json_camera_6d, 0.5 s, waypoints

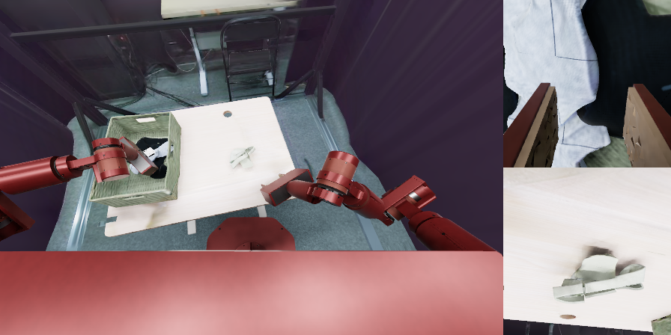R 77 53 618, -27 -2 96, -85 47 -23, 69. L -437 -25 722, -21 12 97, 68 73 5, 25. Base. Head 0 64. Camera 701, 0 -43 -90
{"right": {"position": [0.077, 0.053, 0.618], "rotation": [0.450, 0.881, 0.149, -0.851, 0.473, -0.229], "gripper": 0.069}, "left": {"position": [-0.437, -0.025, 0.722], "rotation": [0.703, -0.672, 0.236, 0.680, 0.731, 0.054], "gripper": 0.025}, "base": [0.000, 0.000, 0.000], "head": [0.000, 1.120]}

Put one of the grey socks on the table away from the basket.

{"right": {"position": [0.077, 0.053, 0.618], "rotation": [0.450, 0.881, 0.149, -0.851, 0.473, -0.229], "gripper": 0.069}, "left": {"position": [-0.439, -0.020, 0.731], "rotation": [0.700, -0.673, 0.239, 0.683, 0.729, 0.055], "gripper": 0.024}, "base": [0.000, 0.000, -0.001], "head": [0.000, 1.119]}
